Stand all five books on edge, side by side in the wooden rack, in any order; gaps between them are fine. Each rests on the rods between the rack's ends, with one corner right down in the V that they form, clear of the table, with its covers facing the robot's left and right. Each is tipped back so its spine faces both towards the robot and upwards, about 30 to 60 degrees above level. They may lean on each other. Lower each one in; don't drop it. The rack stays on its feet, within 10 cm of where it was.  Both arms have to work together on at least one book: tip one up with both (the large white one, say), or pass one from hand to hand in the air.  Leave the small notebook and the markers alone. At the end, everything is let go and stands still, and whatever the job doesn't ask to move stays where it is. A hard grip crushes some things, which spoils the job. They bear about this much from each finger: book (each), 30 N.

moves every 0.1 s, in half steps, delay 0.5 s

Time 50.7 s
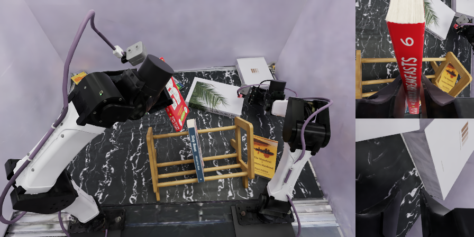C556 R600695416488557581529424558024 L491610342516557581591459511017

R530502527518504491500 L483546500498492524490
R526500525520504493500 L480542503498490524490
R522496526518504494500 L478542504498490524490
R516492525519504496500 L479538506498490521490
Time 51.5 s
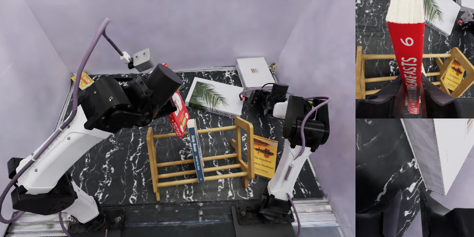C556 R605698417492555583525420555024 L493613340515558580592462510017

R508482521516502498500 L488528507499494518490
R509474518516502498500 L495526506498496514490
R506476515513502498500 L501520504499498508490
R504480512509500498500 L502512503
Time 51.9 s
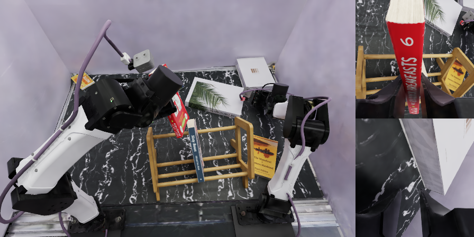C556 R606700417493555583525420555024 L491614340513558580593464511017

R500488507 L503504500
R500494503 L503496500
R500496503 L503496500
L503496500
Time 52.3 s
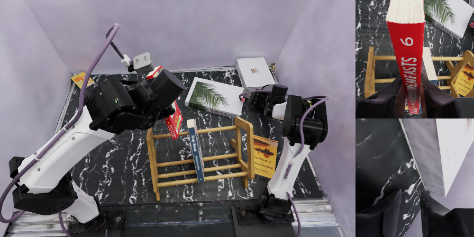C556 R607699419494551586524417551024 L489617341506559581595471514017

L503496500
L503496500
L503496500
L503496500
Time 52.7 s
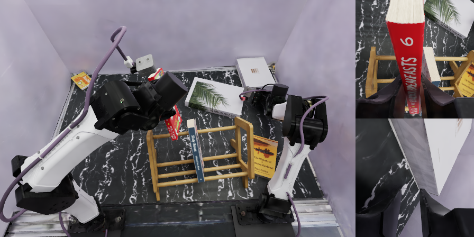C556 R607698420494549587523416549024 L489618341505559580595473514017

L503496500
L503496500
L503496500
L501496502
L501496502
L501496502
L501496502
L501496502
hold
L510520483495502504490
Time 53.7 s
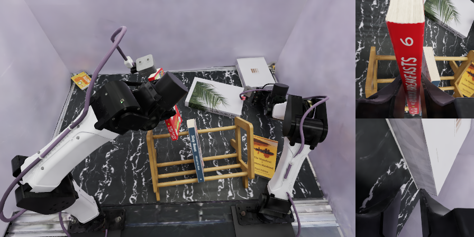C556 R607698420494549587523416549024 L489618341505559580595473514017

L518544467493502508490
L522564453490502513490
L522586446487500520490
L515590446487498522490
L507588450488496524490
L504594452488496527490
L502596456486494528490
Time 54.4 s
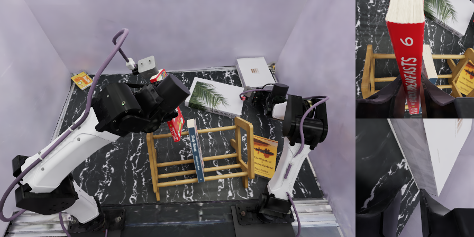C556 R607698420494549587523416549024 L493620337507560579595473512017

L495586464488494527490
L494592469487494530490
L492596473484496532490
L487582480486496531490
